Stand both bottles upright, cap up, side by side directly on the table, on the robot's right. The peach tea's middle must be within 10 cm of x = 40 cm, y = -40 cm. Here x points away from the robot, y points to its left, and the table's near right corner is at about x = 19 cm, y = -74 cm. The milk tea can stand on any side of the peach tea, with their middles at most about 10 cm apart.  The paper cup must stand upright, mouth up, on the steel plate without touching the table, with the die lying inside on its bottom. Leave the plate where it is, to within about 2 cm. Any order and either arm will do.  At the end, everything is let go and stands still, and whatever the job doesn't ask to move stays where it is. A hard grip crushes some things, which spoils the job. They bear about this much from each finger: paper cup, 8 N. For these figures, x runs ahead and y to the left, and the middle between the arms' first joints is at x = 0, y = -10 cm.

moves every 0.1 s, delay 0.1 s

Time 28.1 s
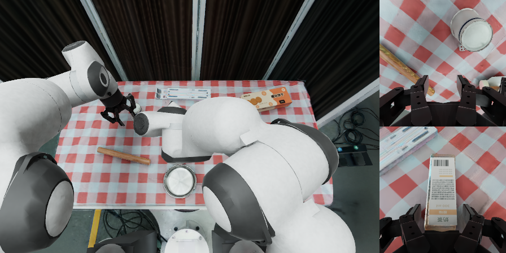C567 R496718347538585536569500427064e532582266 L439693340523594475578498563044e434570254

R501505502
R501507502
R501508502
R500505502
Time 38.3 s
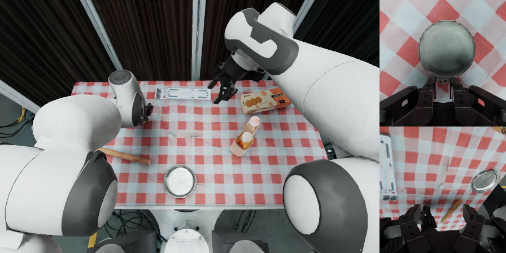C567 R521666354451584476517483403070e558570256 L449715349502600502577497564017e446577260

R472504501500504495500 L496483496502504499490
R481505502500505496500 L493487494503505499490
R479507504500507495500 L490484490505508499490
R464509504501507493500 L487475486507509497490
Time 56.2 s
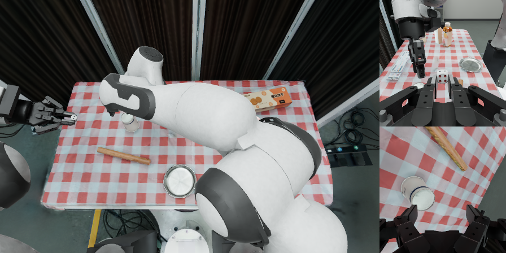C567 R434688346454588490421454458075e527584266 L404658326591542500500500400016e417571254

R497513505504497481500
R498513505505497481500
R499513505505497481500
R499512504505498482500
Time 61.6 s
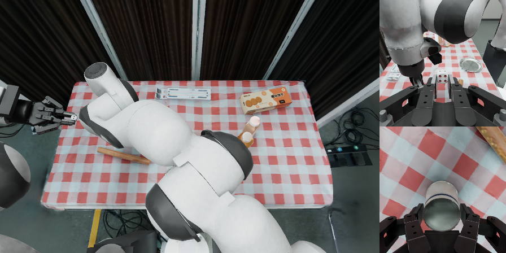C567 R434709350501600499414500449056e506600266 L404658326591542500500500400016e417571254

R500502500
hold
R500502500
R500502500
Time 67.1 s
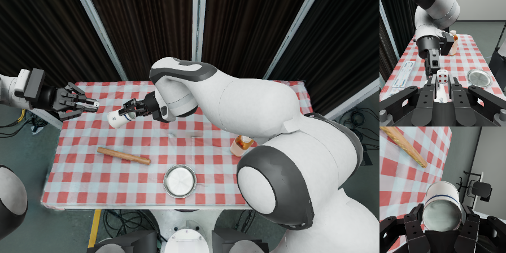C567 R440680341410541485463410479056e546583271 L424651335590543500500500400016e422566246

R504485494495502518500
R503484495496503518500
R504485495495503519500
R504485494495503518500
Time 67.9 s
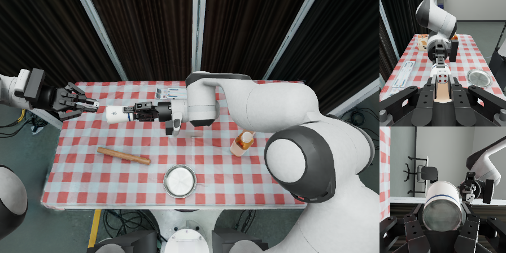C567 R443669337401490491511401493056e559590277 L424651335591543500500500400016e422566246

R503490497497502511500
R502491498498502509500
R501490497498501509500
R502491497498501510500
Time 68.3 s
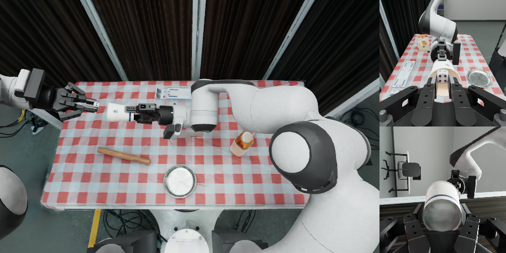C567 R444665336404471495529404498056e564596280 L424651335591543500500500400016e422566246

R503493498498501508500
R503492499498501507500
R502491498498501507500
R501494498499501505500
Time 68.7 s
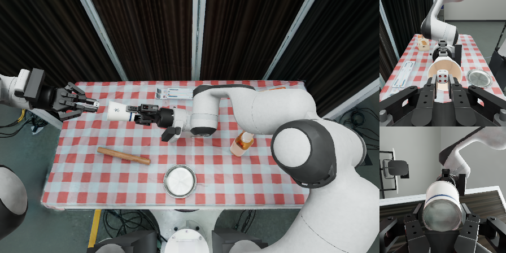C567 R446663335408460498540408500056e566600282 L424651335591543500500500400016e422566246

R500498499
R500497501
R500496501
R500497500
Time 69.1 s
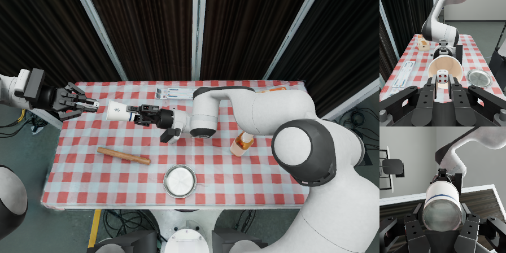C567 R446662335409458499542409500056e566601283 L424651335591543500500500400016e422566246

hold
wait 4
L505502498
L509504496499499500490
L518508496
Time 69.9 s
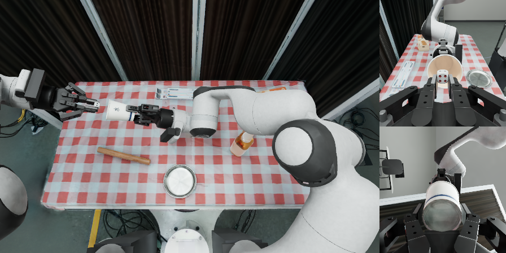C567 R446661335409458499542409501056e567601282 L425651334591542500500500400016e422566246

L520508497
L516506499
L511505500
L509504500
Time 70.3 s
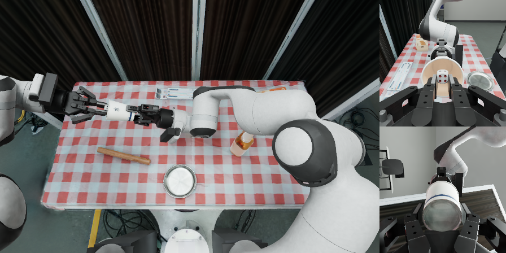C567 R446661335409458499542409501056e567601282 L432654333591542500501499400016e423565244

L508503500
L504501500
hold
L499499499500500500514
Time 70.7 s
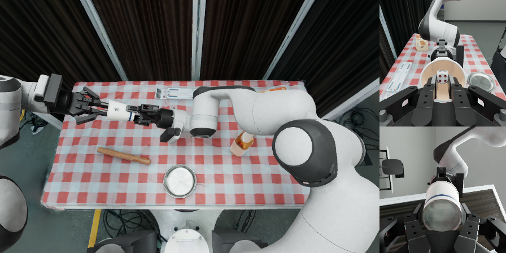C567 R446661335409458499542409501056e567601282 L434656334591542501501499400016e424565244

L500499499500500500507
L500500499500500500507
hold
hold
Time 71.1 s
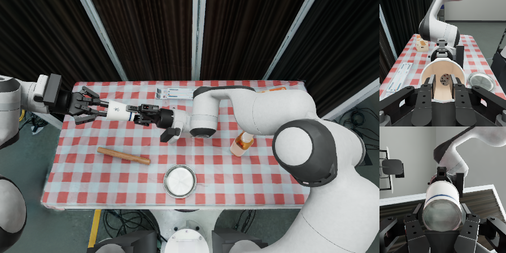C567 R446661335409458499542409501056e567601282 L434655334591542501501500400023e424564244

hold
hold
hold
hold
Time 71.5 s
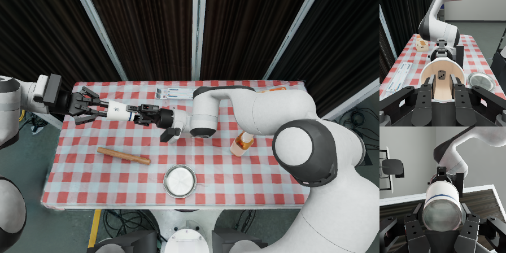C567 R446661335409458499542409501056e567601282 L434655333591542501501500400023e424564244

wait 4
L496498500
L494497500
L493496500
L494497499
L493497500
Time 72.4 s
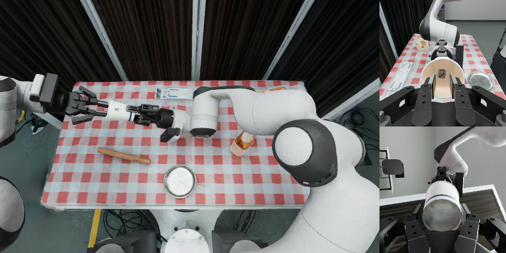C567 R446661335409458499542409501056e567601282 L432654333590543501501500400023e423564243

L493497500
L495498500
L499500500500500500540
L500500500500500500540
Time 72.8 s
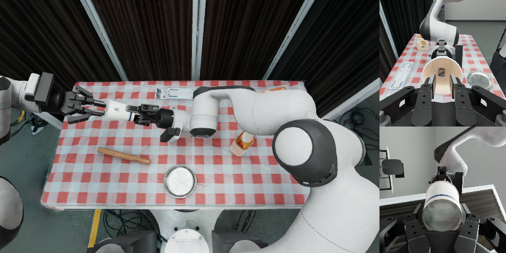C567 R446661335409458499542409501056e567601282 L430653333590543501501500400023e423565244

L500500500500500500540
L500500500500500500540
L500500500500500500540
L500500500500500500532
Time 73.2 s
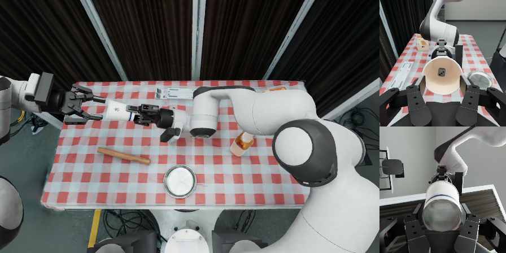C567 R446661335409458499542409501056e567601282 L430653333590543501501500400053e423565244

L500500500500500500523
L500500500500500500514
L500500500500500500505
hold
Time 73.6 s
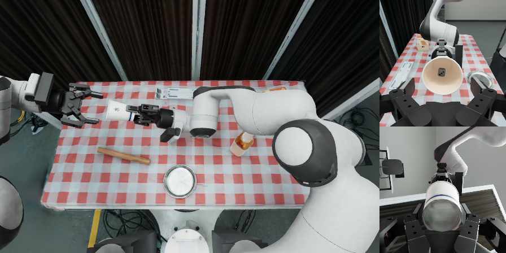C567 R446661335409458499542409501056e567601282 L430653333590543501501500400085e423565244

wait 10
L506503500
L512506500
L518508500
L517507501
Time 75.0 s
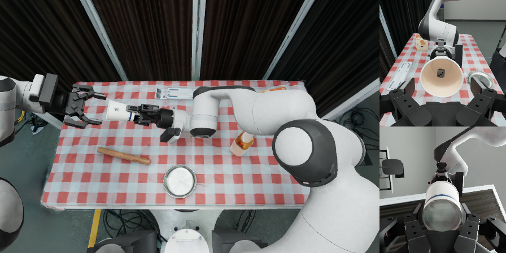C567 R446661335409458499542409501056e567601282 L432654333590543500501500400085e423564243

L514506501
L511505501
L509504501
L505501501
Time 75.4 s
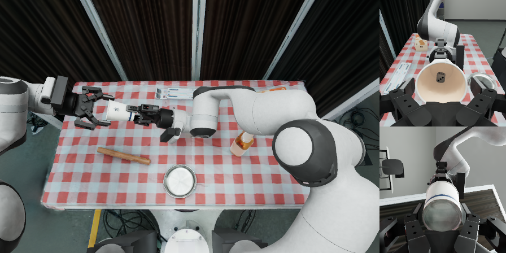C567 R446661335409458499542409501056e567601282 L438657333590543501501500400085e424564243

L504501501
L505502501
L508504501
L508503502
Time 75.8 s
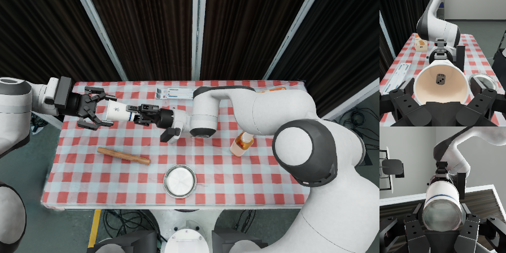C567 R446661335409458499542409501056e567601282 L440658333590543501501500400085e424564242

L505502501
L502501501500500499479
L501500501500500499479
L501500501500500500483
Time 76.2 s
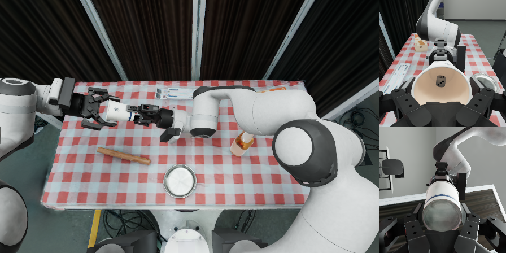C567 R446661335409458499542409501056e567601282 L442659333590543501501500400081e425564242

L500500501500500500492
hold
hold
hold
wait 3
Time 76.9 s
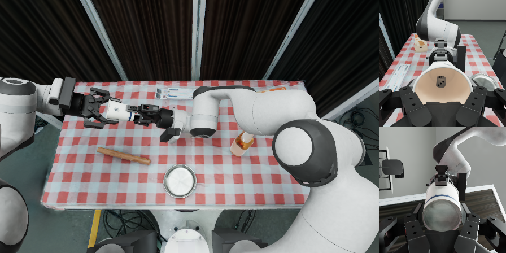C567 R446661335409458499542409501056e567601282 L442659333590543500501500400064e425564243

hold
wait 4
R500500500500500500519
R500500500500500500519
R500500500500500500516
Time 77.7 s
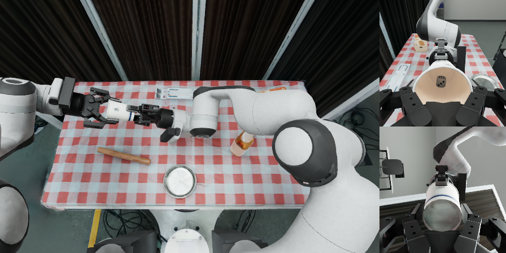C567 R446661335409458499542409501059e567601282 L442659333590543501501500400064e425564243

R499499499500500500506
hold
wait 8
R507504500
R514507501
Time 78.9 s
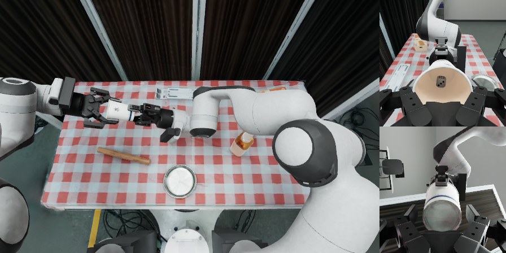C567 R446662334409458499542409501074e567601282 L442659333590543500501500400064e425564243

R526512500501499499500
R533513500501499498500
R523509499
R517505498500499491500 L502502498500500503500
